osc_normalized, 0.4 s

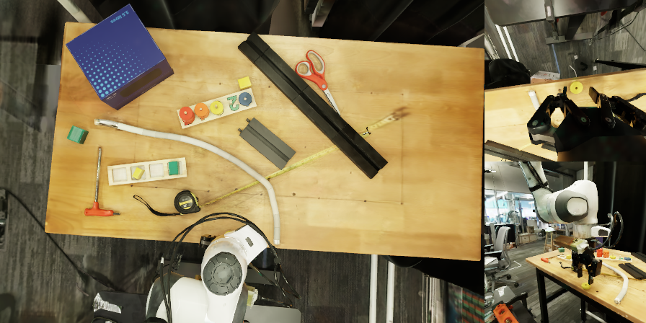R 397 -37 39, 0 0 -100, 10 100 0, 54. Camera 547 -51 1023, 6 1 -100, 12 -99 0

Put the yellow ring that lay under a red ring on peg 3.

[0.002, 0.001, -0.074, 0.000, 0.000, 0.000, -0.30]
